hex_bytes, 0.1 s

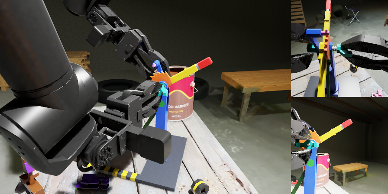R 34 213 502, 54 -1 84, 3 100 -1, 20. L 56 207 585, 70 64 -31, -61 77 20, 20. Camera 467, 0 41 91, 100 0 0

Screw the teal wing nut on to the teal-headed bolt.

7F97FF8087CA8008D5FFF800800800800800800FFF
